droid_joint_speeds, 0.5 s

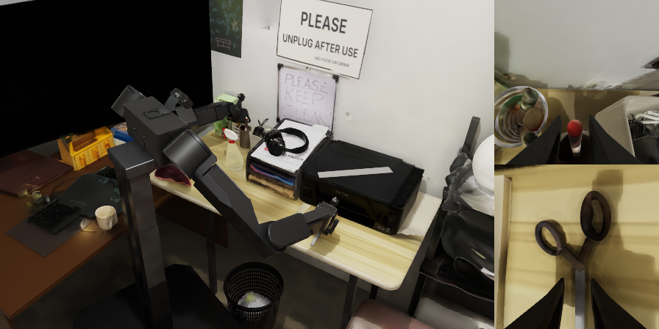R joints -28 42 33 -64 -60 22 59, 478 -343 26, 27 35 -90, 39 -89 -22, 28. L joints 42 -30 -27 57 54 20 -38, 652 388 130, 74 6 -67, 29 -93 24, 28. Camera -548 -1258 1255, 49 67 -56, 81 -59 0

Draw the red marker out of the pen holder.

[0.00, 0.00, 0.00, 0.00, -0.01, -0.01, 0.01, 0.70, 0.00, -0.01, 0.00, 0.01, 0.01, 0.01, -0.01, 1.00]
